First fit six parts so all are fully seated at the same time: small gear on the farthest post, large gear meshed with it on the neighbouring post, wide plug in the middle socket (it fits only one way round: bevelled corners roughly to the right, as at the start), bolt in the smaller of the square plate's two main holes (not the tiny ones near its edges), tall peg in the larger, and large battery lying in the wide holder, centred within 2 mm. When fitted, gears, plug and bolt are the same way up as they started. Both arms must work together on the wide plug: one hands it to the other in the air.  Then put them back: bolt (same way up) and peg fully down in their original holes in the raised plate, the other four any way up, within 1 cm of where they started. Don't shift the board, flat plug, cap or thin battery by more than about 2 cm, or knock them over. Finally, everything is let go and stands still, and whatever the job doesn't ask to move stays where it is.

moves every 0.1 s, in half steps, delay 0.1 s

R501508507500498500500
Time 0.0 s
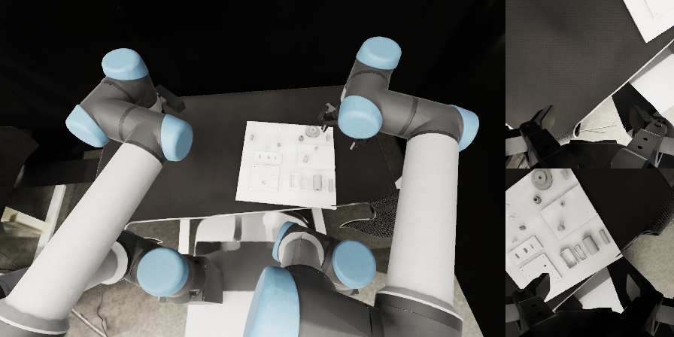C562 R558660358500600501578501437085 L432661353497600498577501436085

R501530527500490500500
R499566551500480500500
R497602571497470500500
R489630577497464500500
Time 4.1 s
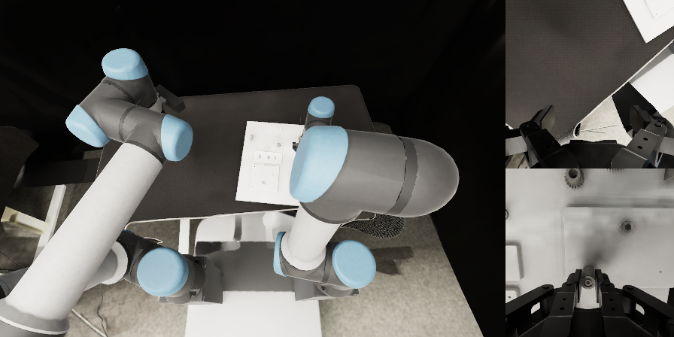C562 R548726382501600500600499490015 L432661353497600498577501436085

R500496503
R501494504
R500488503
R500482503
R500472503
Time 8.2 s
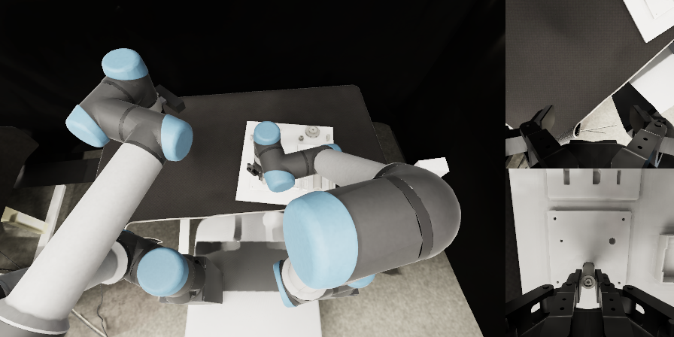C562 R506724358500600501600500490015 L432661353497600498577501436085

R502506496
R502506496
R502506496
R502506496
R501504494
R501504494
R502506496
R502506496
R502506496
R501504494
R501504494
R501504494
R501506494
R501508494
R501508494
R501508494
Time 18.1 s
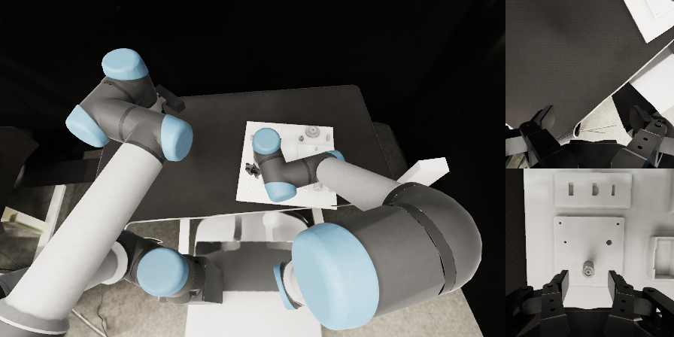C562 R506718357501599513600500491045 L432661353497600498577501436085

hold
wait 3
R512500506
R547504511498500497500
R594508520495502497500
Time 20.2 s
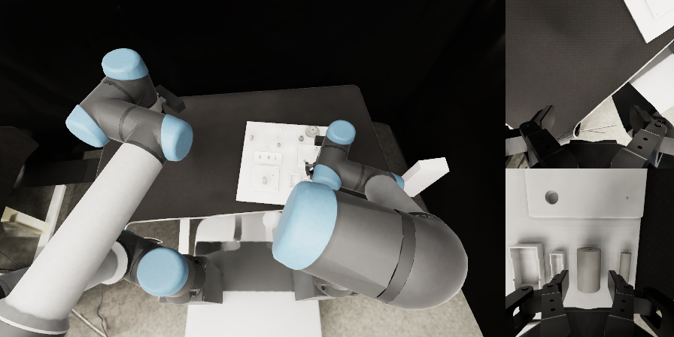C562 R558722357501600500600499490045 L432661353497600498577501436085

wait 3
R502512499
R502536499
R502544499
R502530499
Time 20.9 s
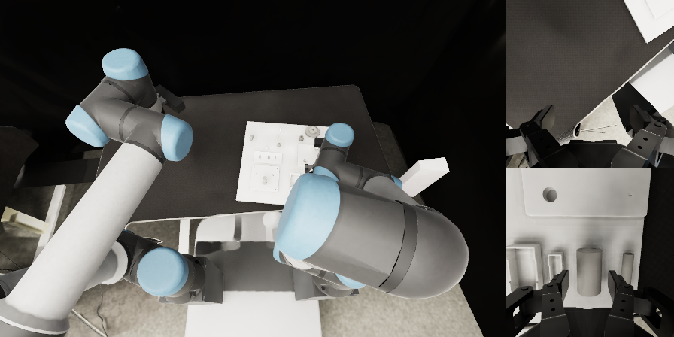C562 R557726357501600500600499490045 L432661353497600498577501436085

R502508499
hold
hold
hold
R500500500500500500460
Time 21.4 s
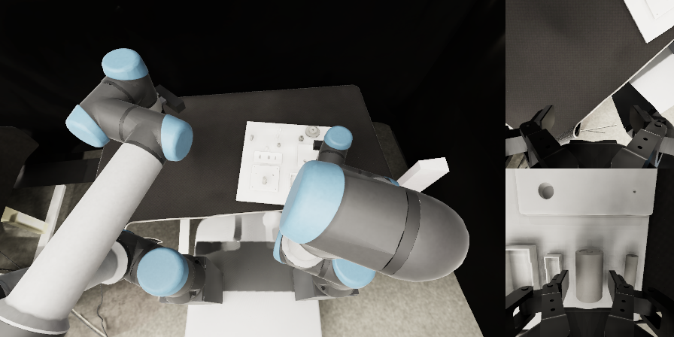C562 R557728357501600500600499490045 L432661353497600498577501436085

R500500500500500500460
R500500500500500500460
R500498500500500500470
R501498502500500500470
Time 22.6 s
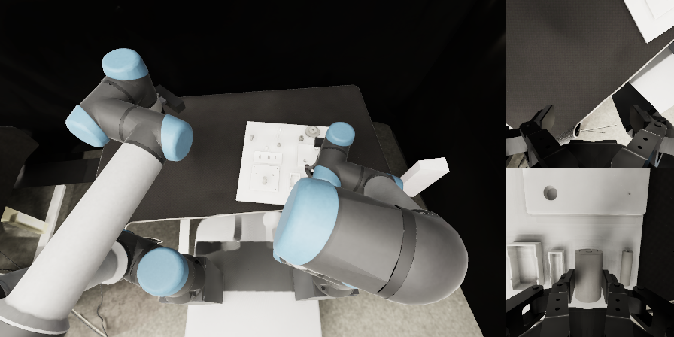C562 R557722356500600500600500490030 L432661353497600498577501436085

R501482502
R501492502
R500496503
hold
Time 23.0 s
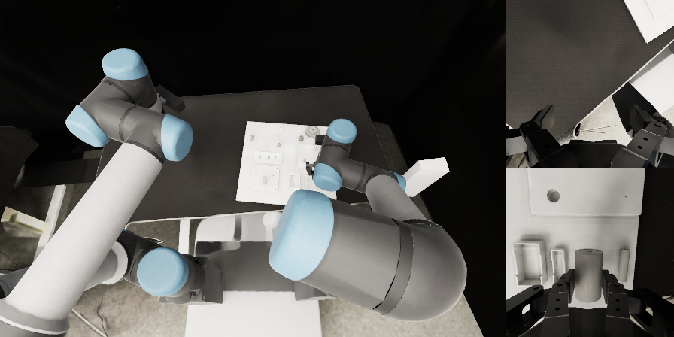C562 R557720356501600500600499490030 L432661353497600498577501436085

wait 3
R475500507
R416504512
R360508513
R365508506
R427504501
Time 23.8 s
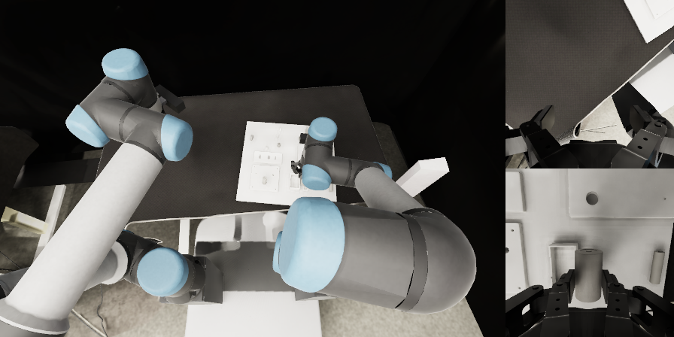C562 R541721358501600500600499490030 L432661353497600498577501436085

R480502500
R501500502
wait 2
R500506500497498500490
R499510498
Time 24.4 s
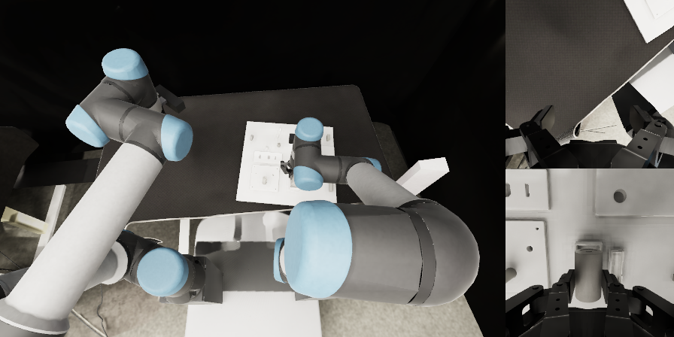C562 R536721358501600500600499490030 L432661353497600498577501436085

R499514498
R499510498498498501490
R500510497
R500508497
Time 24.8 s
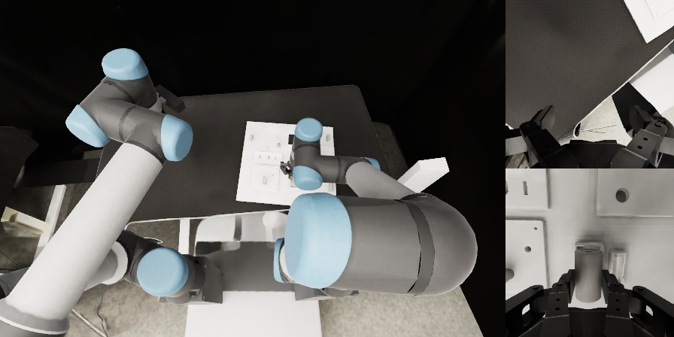C562 R536723358500600499600499491030 L432661353497600498577501436085

R500510497
R500510497
R500510497
R500510497
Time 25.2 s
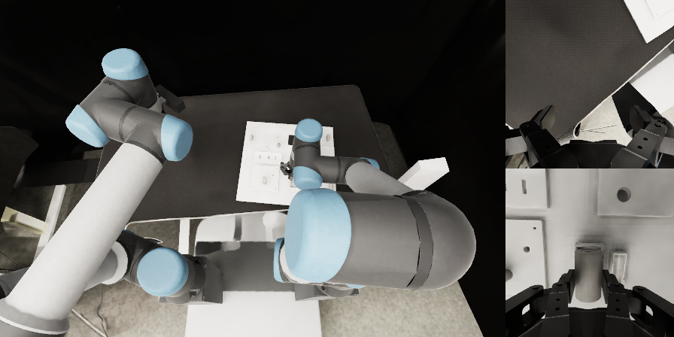C562 R536724359500600499600500492030 L432661353497600498577501436085

R500508497
R500508497
R500508497
R500508497
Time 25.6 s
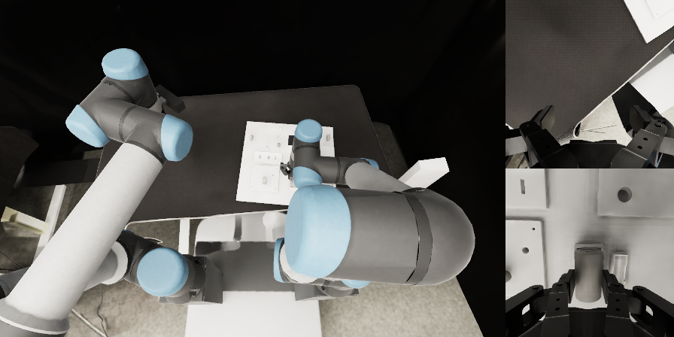C562 R536725359500600499600500492030 L432661353497600498577501436085

R500506497
R502506499
R500508497
R500510497
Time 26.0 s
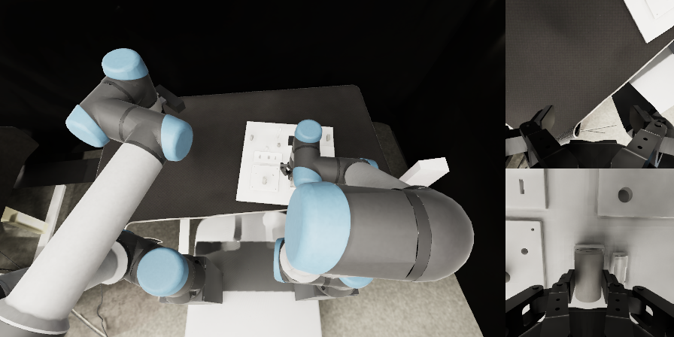C562 R536725359500600499600500492030 L432661353497600498577501436085

R500510497
R500508497
R500506497
R500506497
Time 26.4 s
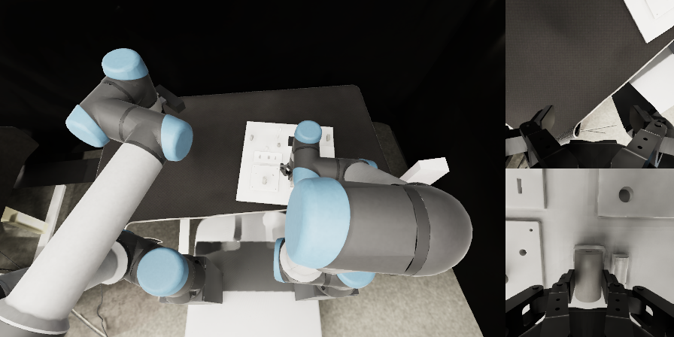C562 R536726359500600499600500492030 L432661353497600498577501436085

R500508497
R500508497
R500506497
R500504497
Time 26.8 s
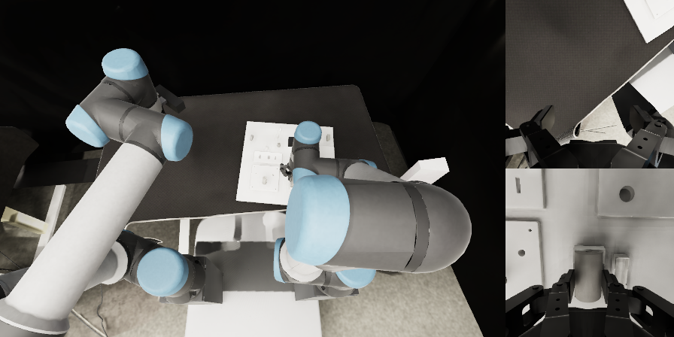C562 R536727359500600498600500492030 L432661353497600498577501436085

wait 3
R500506497
R500510497502502499490
R500508497
hold
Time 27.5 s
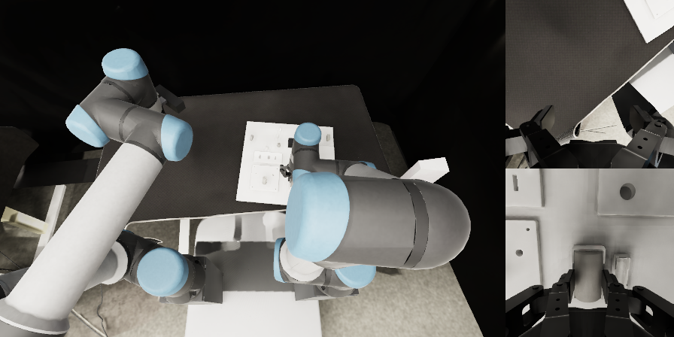C562 R536728359501600499600499491030 L432661353497600498577501436085

R500500500
R500500500
hold
hold
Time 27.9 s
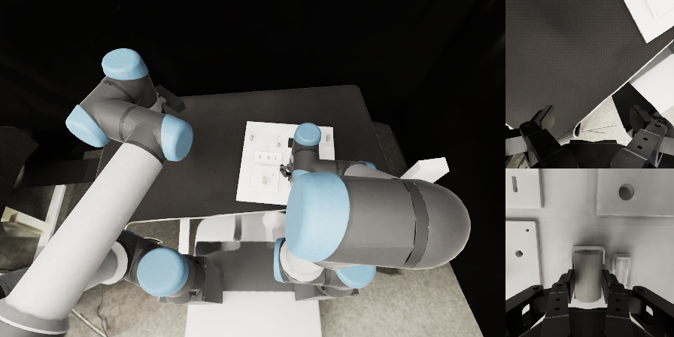C562 R536728359501600499600499491030 L432661353497600498577501436085

hold
hold
R500498500500500500514
R500498500500500500512
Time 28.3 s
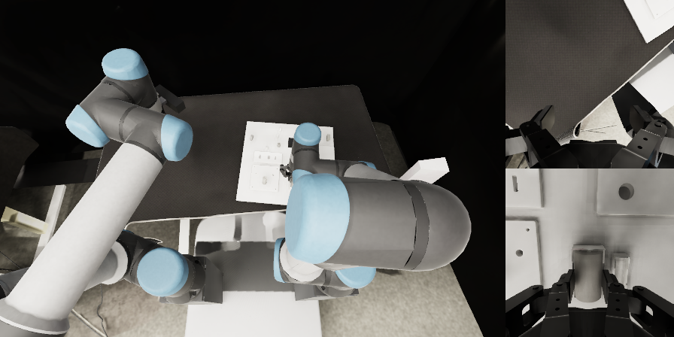C562 R536728359501600499600499491030 L432661353497600498577501436085

R498498501500500500512
R500498503501500502506
R498486501
R500476500
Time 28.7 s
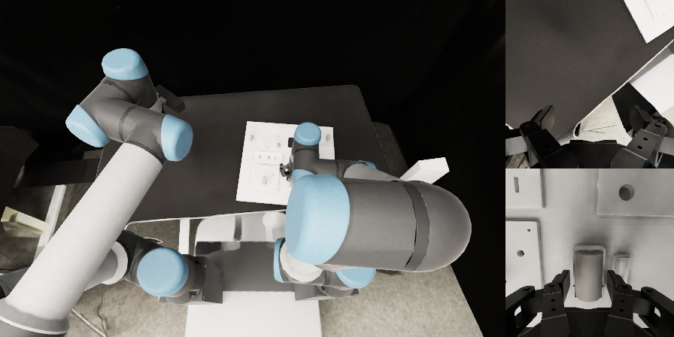C562 R536727359500600499600500491042 L432661353497600498577501436085

R500468500
R500474500
R500486500
R500496500
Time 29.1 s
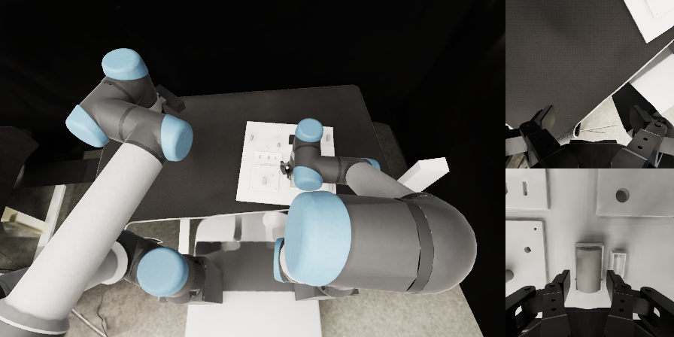C562 R536723359500600499600500491041 L432661353497600498577501436085

hold
hold
R511498524
R541494582
R582494647
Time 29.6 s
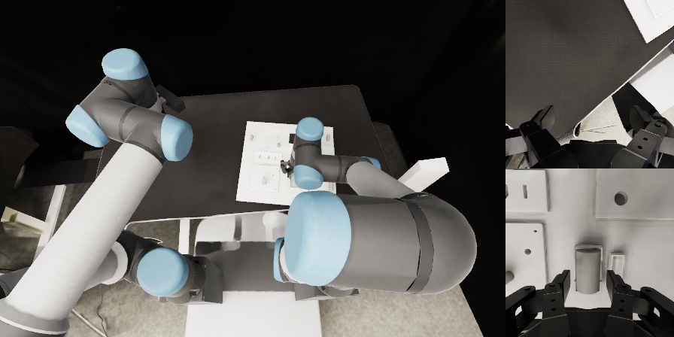C562 R537722361500600500600500491041 L432661353497600498577501436085

R617502683
R625512669
R598516616
R549512553
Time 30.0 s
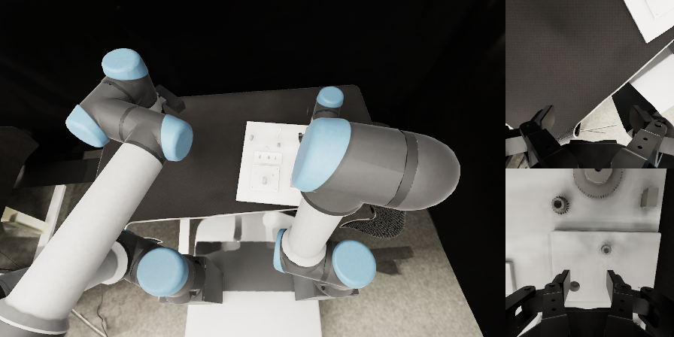C562 R558723394500600500600500491041 L432661353497600498577501436085

R514506512
hold
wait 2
R500512500
R500530500
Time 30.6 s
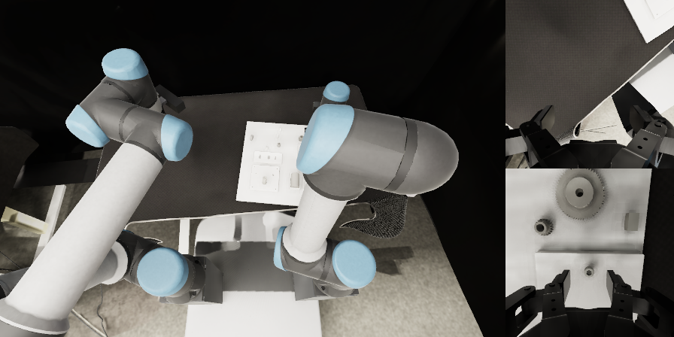C562 R560724395500600500600500491041 L432661353497600498577501436085

R500536500
R502524499
R500510497
R500504497
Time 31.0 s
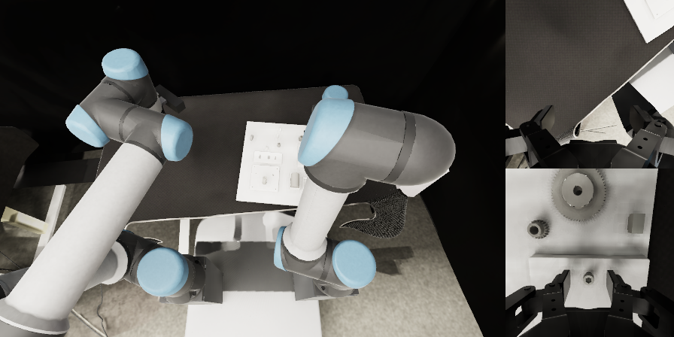C562 R560728396500600500600500491041 L432661353497600498577501436085

R499504498
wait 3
R499500498502500499460
R499500498502500499460
R499500498500500500460
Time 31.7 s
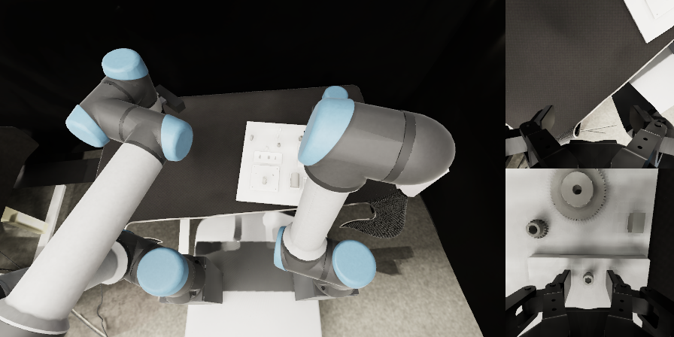C562 R560729395500600500600500491033 L432661353497600498577501436085

R500498500500500500475
R500498500500500500489
R500498500502500499488
R500498500500500500488
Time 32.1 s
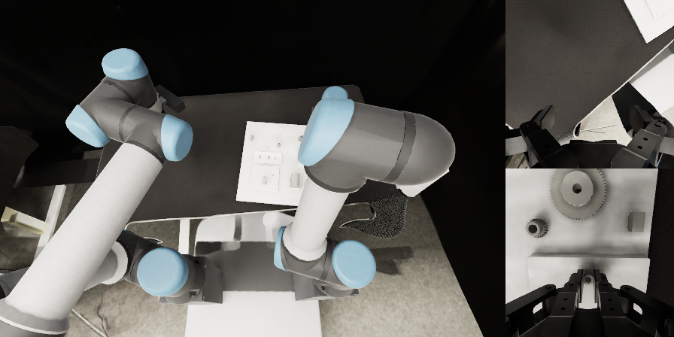C562 R560729395500600500600500491011 L432661353497600498577501436085

hold
R500496503
R501496504
R501488504
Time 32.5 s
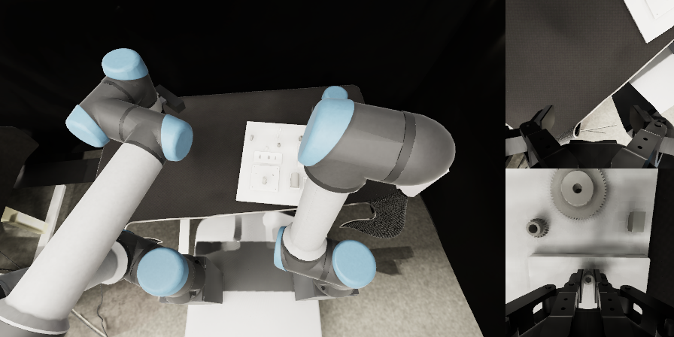C562 R560728395500600500600500491011 L432661353497600498577501436085

R500482503
R500472503
R500468503
R501464504
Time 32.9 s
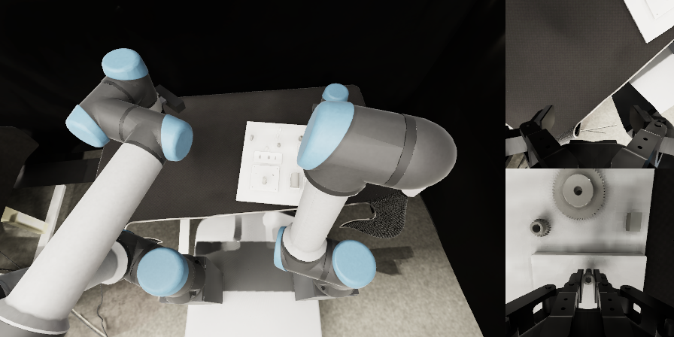C562 R560725395500600499600500491011 L432661353497600498577501436085

R500470503
R500480503
R501492502
R502496503
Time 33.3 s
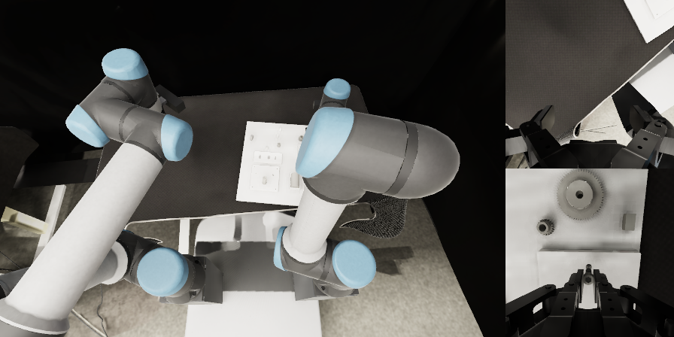C562 R560721395500600499600500491011 L432661353497600498577501436085

R500496503
R500498503
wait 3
R477500493
R416506467
R345510428
R300516390
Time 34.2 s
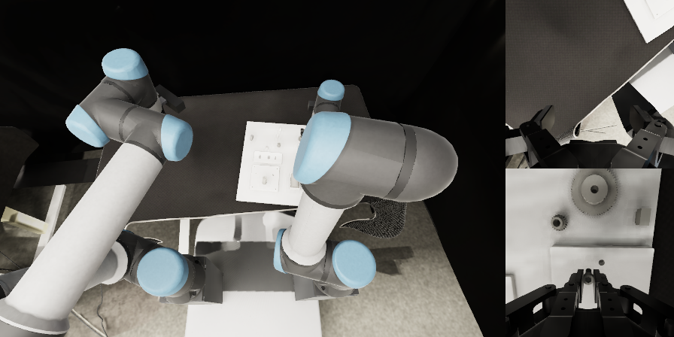C562 R551721392500600500600500491011 L432661353497600498577501436085

R301518366
R337518366
R395512402
R455506452
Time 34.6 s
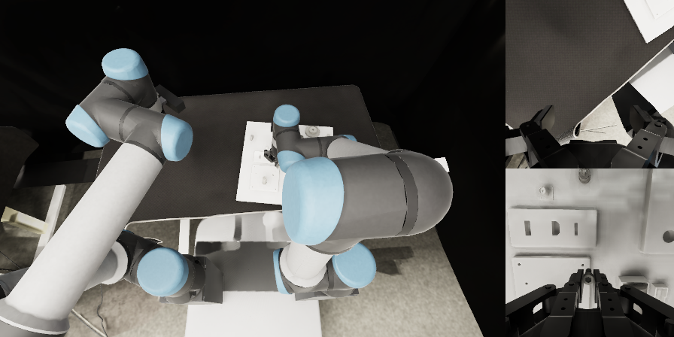C562 R518724370500600500600500491011 L432661353497600498577501436085

R489502486
R499502496
R499502496
R499502496
R499502496
hold
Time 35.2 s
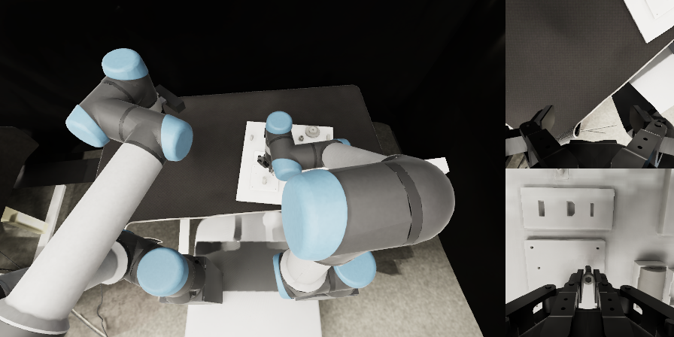C562 R515724367500600500600500491011 L432661353497600498577501436085

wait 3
R500504500
R500506500
R500506500
R502506499
R500508497
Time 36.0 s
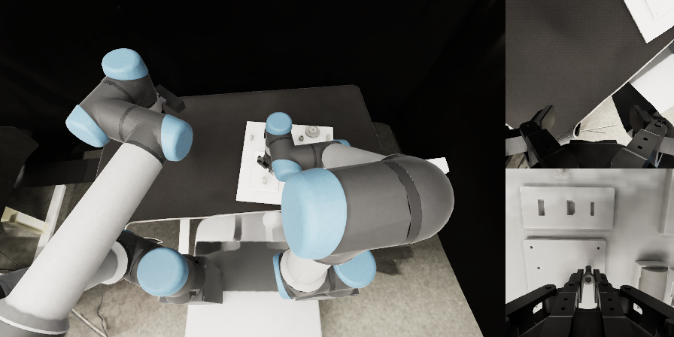C562 R515725367500600500600500491011 L432661353497600498577501436085

R500508497
R500506500
R500506500
R500508500
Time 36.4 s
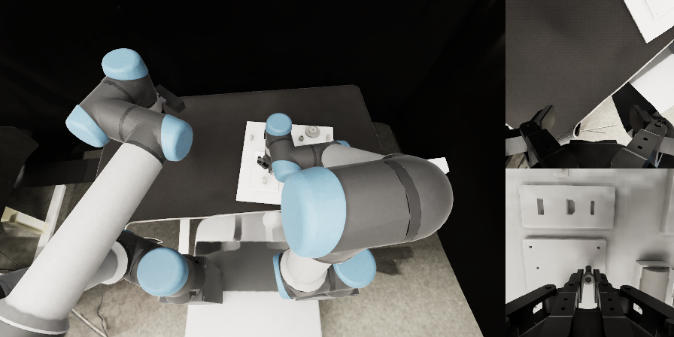C562 R515726366500600500600500491011 L432661353497600498577501436085

R500508500
R500508500
R502508499
R502508499
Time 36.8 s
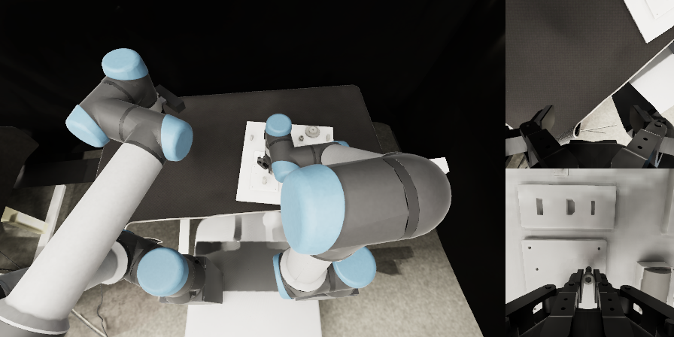C562 R515727366500600500600500491011 L432661353497600498577501436085

R502506499
R502506499
R500506497
R500506497
R500506497
R500506497
R500506497
R500506497
R500506497
R500506497
R500506497
R500506497
R500506497
R500506497
R502508499
R502508499
R502508496
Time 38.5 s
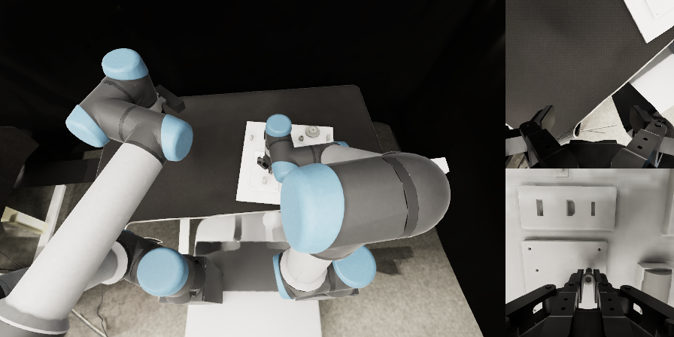C562 R515727367500600501600500491011 L432661353497600498577501436085

R502506496
R502506496
R502506496
R502506496
R502506496
R502506496
R502506496
R502506496
R502506496
R502506496
R502506496
R502504496
R502502496
R502500496
R500498497
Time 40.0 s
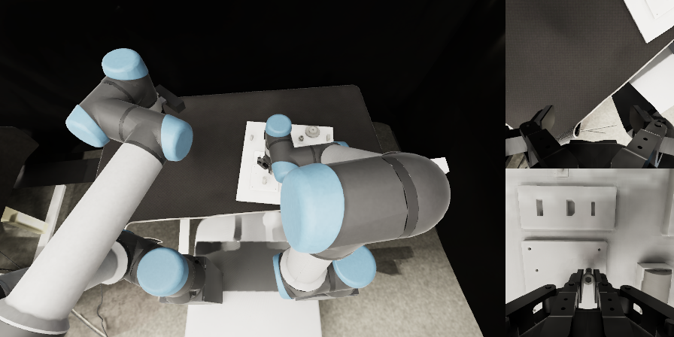C562 R515727366500600500600500491011 L432661353497600498577501436085

hold
hold
hold
R501502502
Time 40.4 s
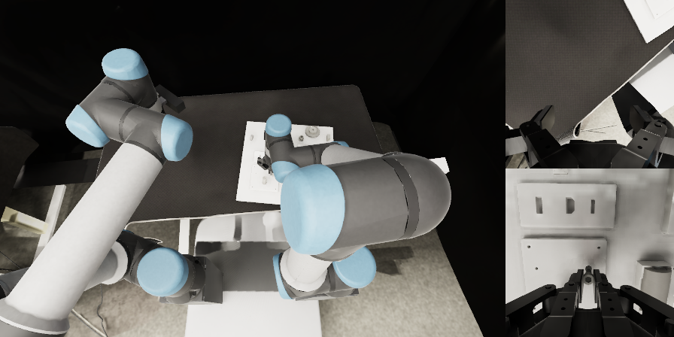C562 R515727366500600500600500491011 L432661353497600498577501436085

hold
R501504502
R500504500
R500506500
R502506499
R502506499
R500506497
R500506497
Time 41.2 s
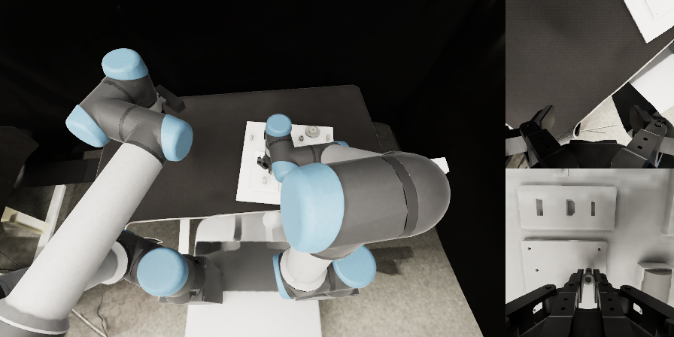C562 R515727367500600500600500491011 L432661353497600498577501436085

R502506496
R502504496
R502504496
R502506496
R500506497
R500504497
R502504496
R502506496
R502506496
R502506496
R501508494
R501508494
R501508494
R501506494
R501506494
R501506494
R501506494
R501506494
R501506494
R501506494
R501506494
R501506494
R501506494
R501506494
R501492494
R501464494
R501452494
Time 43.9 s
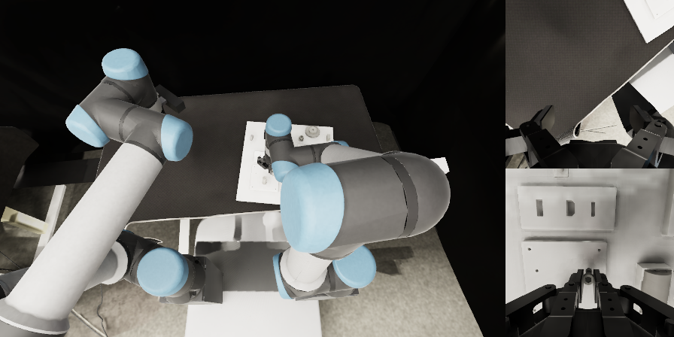C562 R515726367500600500600500491011 L432661353497600498577501436085

R500466497
R500490500
hold
hold
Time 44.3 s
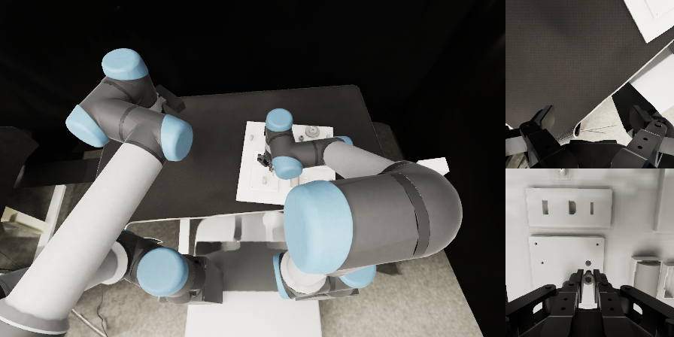C562 R515721366500600500600500491011 L432661353497600498577501436085

hold
R500506503504500499490
R500518503512500499490
R501528502517500499490
R502526499516500500490
R500514497508500501490
